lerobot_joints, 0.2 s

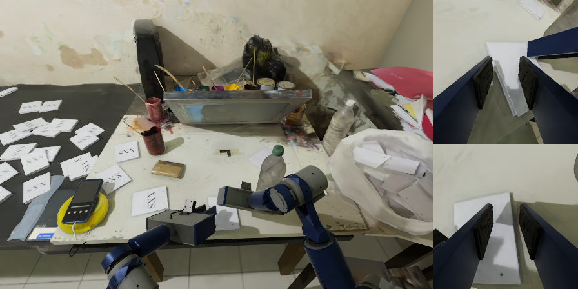R joints -76 101 57 -115 -9 101 37, 478 -64 26, 50 19 -85, -5 -97 -24, 30. L joints -73 -102 154 -124 34 71 -38, 447 22 32, 65 -50 -58, -32 -87 38, 30. Torso joints 415. Base. Camera 115 -3 605, 74 0 -67, 0 -100 0
{"right_j1.pos": -75.8, "right_j2.pos": 101.4, "right_j3.pos": 56.8, "right_j4.pos": -114.8, "right_j5.pos": -9.0, "right_j6.pos": 101.1, "right_j7.pos": 36.7, "right_grip.pos": 35, "left_j1.pos": -73.4, "left_j2.pos": -101.8, "left_j3.pos": 154.4, "left_j4.pos": -123.6, "left_j5.pos": 34.2, "left_j6.pos": 70.6, "left_j7.pos": -37.9, "left_grip.pos": 35, "t1.pos": 414.7, "forward.pos": 0.0, "left.pos": 0.0, "turn_left.pos": 0.0}

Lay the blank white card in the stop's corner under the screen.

{"right_j1.pos": -76.1, "right_j2.pos": 101.6, "right_j3.pos": 56.2, "right_j4.pos": -113.8, "right_j5.pos": -9.7, "right_j6.pos": 99.9, "right_j7.pos": 37.2, "right_grip.pos": 33, "left_j1.pos": -72.9, "left_j2.pos": -101.9, "left_j3.pos": 154.3, "left_j4.pos": -122.0, "left_j5.pos": 34.7, "left_j6.pos": 68.8, "left_j7.pos": -38.3, "left_grip.pos": 35, "t1.pos": 414.7, "forward.pos": 0.0, "left.pos": 0.0, "turn_left.pos": 0.0}
